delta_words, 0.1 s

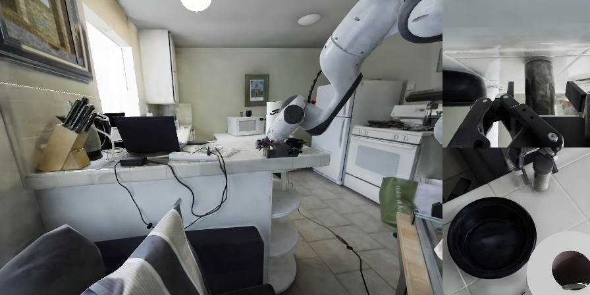R 230 213 878, -6 55 84, -100 0 -7, 70. Camera 251, -1 22 98, 100 4 0

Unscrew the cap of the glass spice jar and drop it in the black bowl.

R right 2 up 17 away 1 tipnear 8 open 17
